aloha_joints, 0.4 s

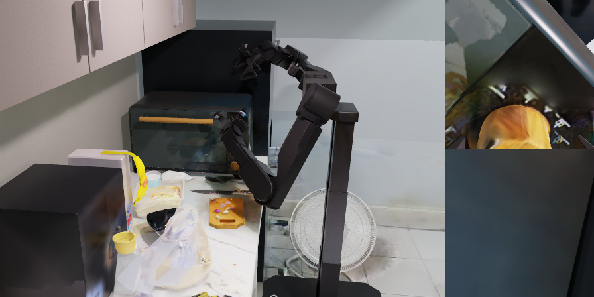R joints -106 77 75 -140 -76 -31 81, 341 -288 463, 77 2 -63, 35 -85 40, 99. L joints 27 -20 -44 109 92 -7 -43, 333 -76 270, 0 -100 0, -71 0 70, 61. Camera 134 1776 839, 13 -93 -34, -99 -14 0
[0.479, -0.356, -0.759, 1.907, 1.597, -0.128, -0.746, 0.61, -1.856, 1.342, 1.313, -2.451, -1.319, -0.548, 1.420, 0.99]

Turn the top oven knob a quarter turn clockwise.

[0.486, -0.355, -0.757, 1.894, 1.606, -0.133, -0.751, 0.33, -1.856, 1.342, 1.313, -2.451, -1.319, -0.548, 1.420, 0.99]
